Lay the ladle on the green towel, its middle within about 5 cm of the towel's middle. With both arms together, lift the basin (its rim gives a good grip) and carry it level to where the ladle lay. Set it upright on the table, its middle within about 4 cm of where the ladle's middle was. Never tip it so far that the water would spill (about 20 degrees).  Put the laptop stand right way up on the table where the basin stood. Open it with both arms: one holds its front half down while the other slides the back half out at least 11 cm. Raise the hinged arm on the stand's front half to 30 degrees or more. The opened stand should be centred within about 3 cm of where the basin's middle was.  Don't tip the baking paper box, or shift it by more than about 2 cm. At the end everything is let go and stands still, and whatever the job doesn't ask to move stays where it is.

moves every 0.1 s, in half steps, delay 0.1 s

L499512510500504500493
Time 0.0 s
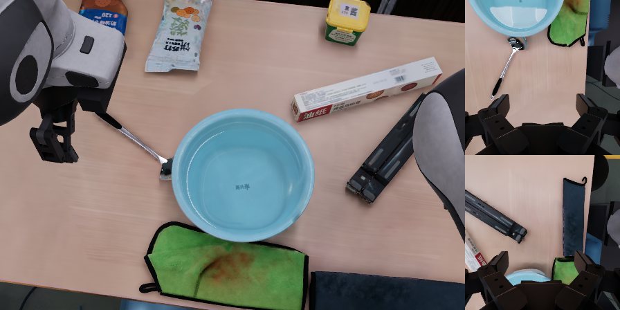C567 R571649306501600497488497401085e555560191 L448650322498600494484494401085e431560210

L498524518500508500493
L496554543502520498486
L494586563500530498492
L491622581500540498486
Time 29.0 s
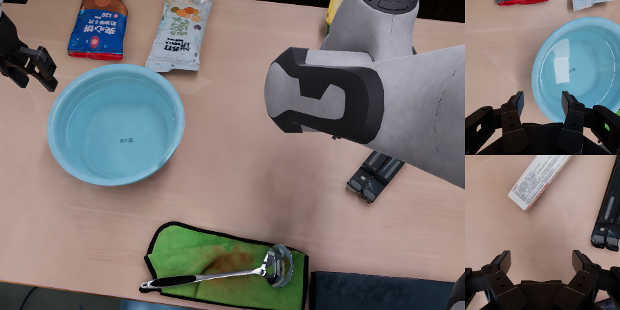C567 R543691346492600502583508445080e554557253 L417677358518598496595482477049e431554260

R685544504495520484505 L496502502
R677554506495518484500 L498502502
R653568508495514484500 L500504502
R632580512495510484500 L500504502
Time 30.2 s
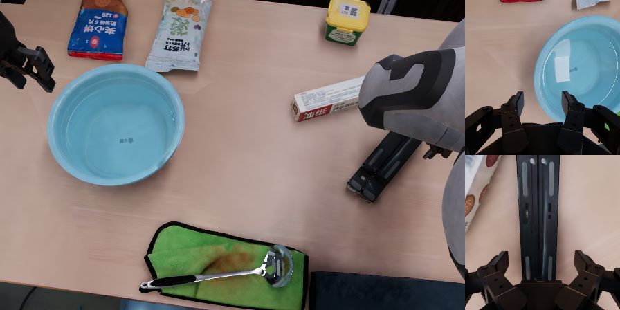C567 R582707346500600500575500434085e558564267 L416677358518598496596482478049e431555261

R509518513
R509518511
R509518511
R507516507
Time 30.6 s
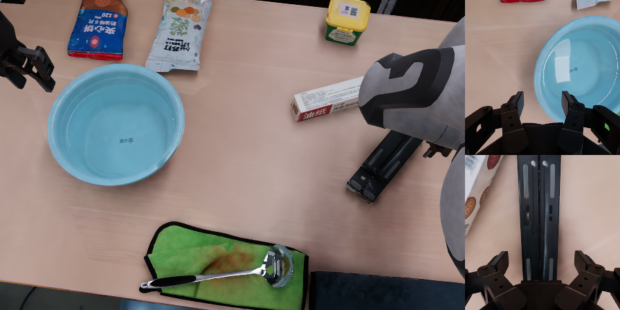C567 R582708347500600500575500434085e558564268 L416677358518598496596482478049e431555261

R505510506
R502504504
hold
R498494498
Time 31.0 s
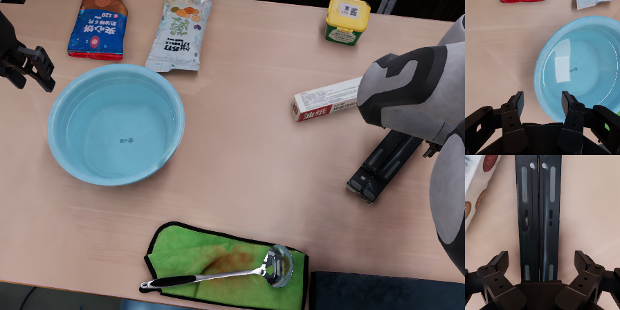C567 R583710348501600499575499434085e558566270 L416677358518598496596482478049e431555261

R498494498
R498494496
R498494496
R498494496
R498494496
R498494496
R498494496
R498500496
R498504498
R496516498
R496528500
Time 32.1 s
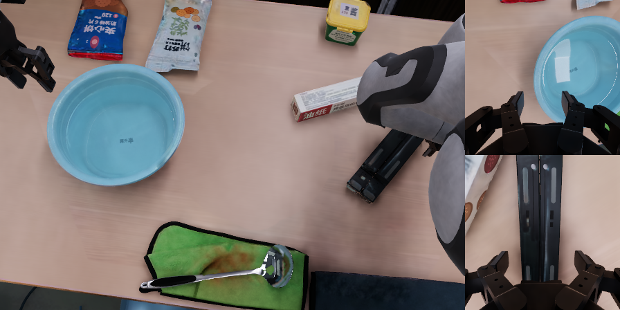C567 R583710348501600500575500434085e558566271 L416677358518598496596482477049e431555261

R498538498
R502548498
R504552500
R506552499
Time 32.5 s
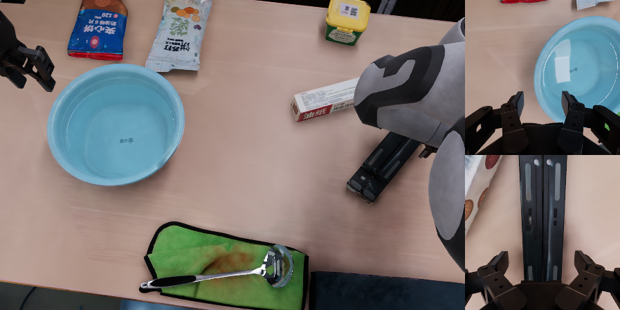C567 R582713348500600501575501434085e558567272 L416677358518598496596482477049e431555261

R506546501
R506538503
R505528506
R505522508
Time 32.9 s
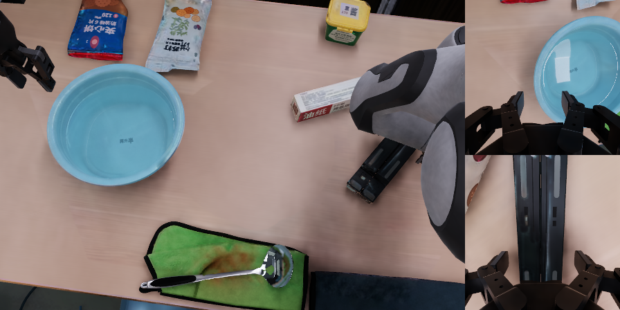C567 R582717347500600500575500434085e558569274 L416677358518598496596482477049e431555261

R505518510
R505518510
R505518510
R505518508
R505514506
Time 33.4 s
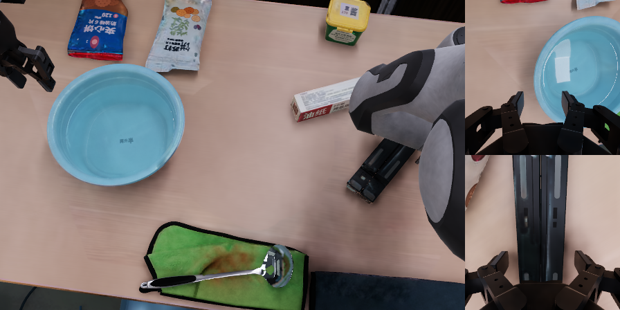C567 R582718347500600500575500434085e558570276 L416677358518598496596482477049e431555261

R502510504
hold
hold
R500494500
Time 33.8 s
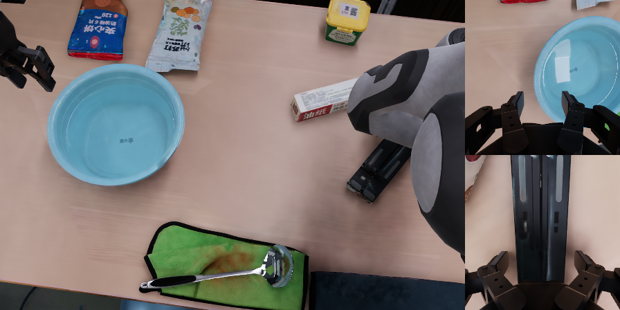C567 R582720348501600500575499434085e558571277 L416677358518598496596482477049e431555261

R500494498
R500494498
R498494496
R498494496
R498494496
R498494496
R498494496
R498494498500500502460
R498494498500500502460
